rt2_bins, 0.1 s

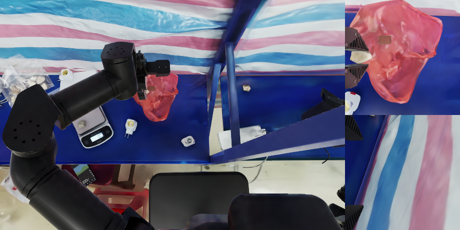R 484 -440 158, 75 32 -58, 38 -92 -2, 108. L 470 273 98, 0 0 -100, -100 -5 0, 23. Camera 172 155 951, 23 0 -97, 0 -100 0

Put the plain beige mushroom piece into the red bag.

0 128 128 128 128 128 128 0 129 126 112 128 129 136 208
